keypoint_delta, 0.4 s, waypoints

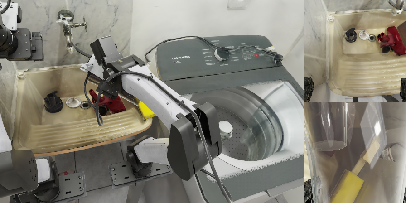R -51 548 534, -6 75 66, 39 -59 70, 84. L -284 391 433, -13 81 57, 98 0 22, 94. Camera 921, 11 77 63, 99 -14 0

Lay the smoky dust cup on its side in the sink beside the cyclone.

R376581535508500449435575420 L500500500505500501496500499
